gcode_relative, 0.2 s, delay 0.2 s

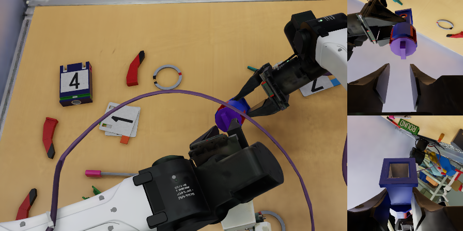R 353 -35 147, -30 82 -49, -71 -54 -46, 31. L 267 -14 231, 65 -22 -73, -18 88 -43, 34. Camera 2 -2 854, 43 12 -90, 6 -99 -10

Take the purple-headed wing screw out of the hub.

T1 G91 G1 X0.0 Y0.0 Z0.0 A0.0 B0.0 C0.0 S16.4
T2 G91 G1 X0.3 Y0.1 Z-0.4
